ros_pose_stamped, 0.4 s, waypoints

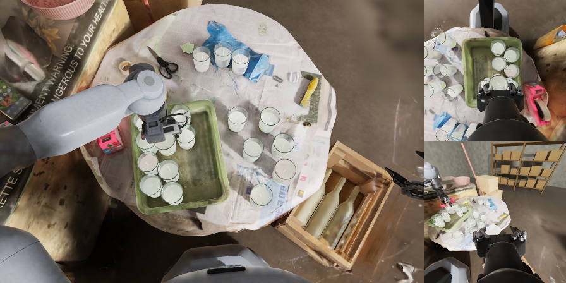R 306 -459 321, 77 28 -58, 37 -93 4, 90. L 482 133 152, 0 0 -100, -8 100 0, 69. Camera 130 19 1038, 35 -3 -94, -10 -100 0
right_pose: {position: {x: 0.3057, y: -0.4592, z: 0.3210}, orientation: {x: -0.871, y: -0.176, z: -0.454, w: 0.067}}
right_gripper: {position: 0.0898}
left_pose: {position: {x: 0.4822, y: 0.1330, z: 0.1519}, orientation: {x: -0.040, y: 0.999, z: 0.001, w: 0.001}}
left_gripper: {position: 0.0688}

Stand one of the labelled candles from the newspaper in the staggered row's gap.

left_pose: {position: {x: 0.4786, y: 0.1350, z: 0.0892}, orientation: {x: -0.041, y: 0.999, z: 0.003, w: -0.003}}
left_gripper: {position: 0.0520}
